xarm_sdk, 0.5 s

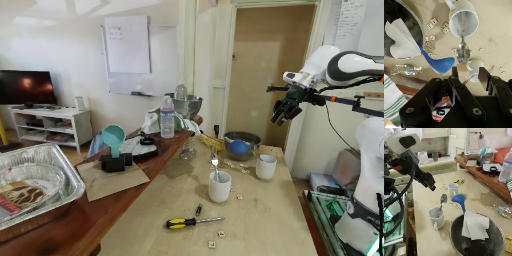R 276 -252 277, 44 23 -87, -48 88 -1, 40. Camera 411 593 516, 27 -90 -34, -96 -29 3
arm.set_servo_cartesian([275.7, -252.5, 277.5, -179.1, 29.5, -150.7])
arm.set_gripper_position(382)

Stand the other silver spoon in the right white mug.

arm.set_servo_cartesian([268.6, -245.1, 285.5, -180.3, 29.5, -149.8])
arm.set_gripper_position(386)
